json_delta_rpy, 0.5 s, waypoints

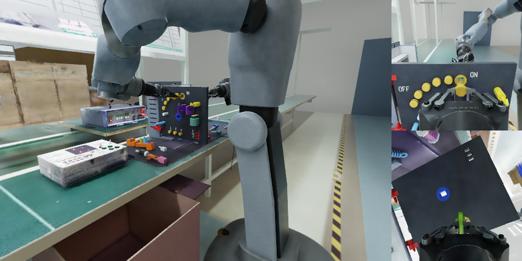R 315 -24 222, 16 97 -15, -89 21 40, 8. L 331 130 242, -7 -97 -23, -100 7 1, 23. Camera -273 801 309, 57 -79 -24, -81 -59 0

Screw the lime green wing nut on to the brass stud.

{"right": {"position": {"x": 5.9, "y": 25.5, "z": 11.7}, "rotation": {"roll": 5.4, "pitch": -6.0, "yaw": 4.8}, "grip": 0.00}, "left": {"position": {"x": 0.7, "y": 0.6, "z": 0.1}, "rotation": {"roll": -0.1, "pitch": 0.0, "yaw": 0.0}, "grip": 0.00}}
